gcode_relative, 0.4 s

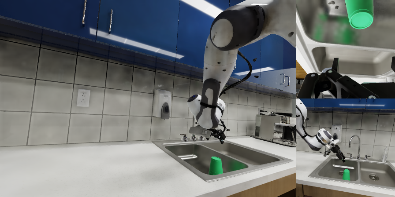R 560 -272 104, 6 -66 -75, 99 14 -5, 87. Camera 29 450 297, 92 -40 6, -40 -91 8

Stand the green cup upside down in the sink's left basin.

G91 G1 X0.1 Y0.1 Z-0.1
